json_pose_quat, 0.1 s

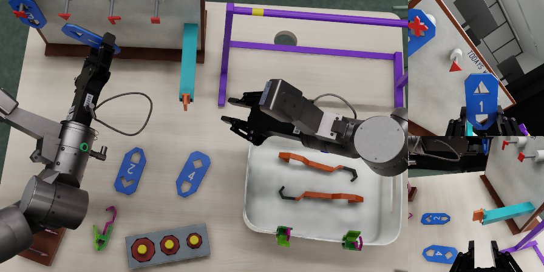R 408 -20 173, 31 82 -49, 95 -30 10, 25. L 481 198 238, 99 -16 1, -10 -54 84, 44. Camera 124 9 975, 28 2 -96, 7 -100 0
{"right": {"position": [0.408, -0.020, 0.173], "rotation": [0.264, -0.679, -0.532, -0.432], "gripper": 0.025}, "left": {"position": [0.481, 0.198, 0.238], "rotation": [0.387, 0.642, 0.285, 0.598], "gripper": 0.044}}

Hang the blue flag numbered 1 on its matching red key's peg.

{"right": {"position": [0.398, -0.049, 0.160], "rotation": [0.229, -0.698, -0.549, -0.399]}, "left": {"position": [0.482, 0.201, 0.235], "rotation": [0.385, 0.638, 0.292, 0.599], "gripper": 0.032}}
